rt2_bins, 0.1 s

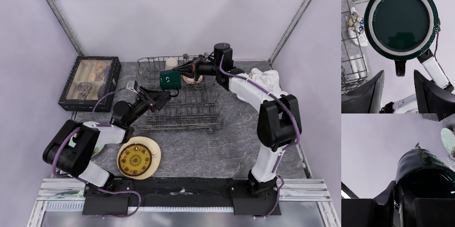R 419 10 287, 27 94 -19, -47 -4 -88, 6. L 328 52 234, 66 -73 16, -20 2 98, 45. Camera -109 15 853, 49 3 -87, 1 -100 -3

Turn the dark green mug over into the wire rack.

0 129 128 128 129 129 128 255 129 126 128 128 128 128 121
